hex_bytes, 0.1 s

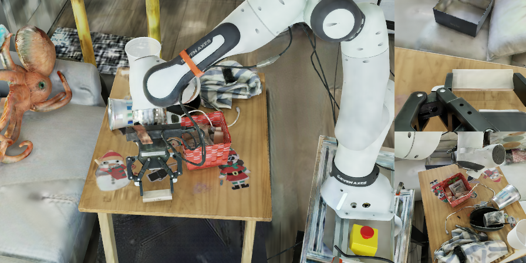R -103 1034 832, 8 75 -66, -99 1 -12, 74. Camera 1066, 0 70 72, 100 0 0

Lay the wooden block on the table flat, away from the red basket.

7EE7FF8168008008009B0
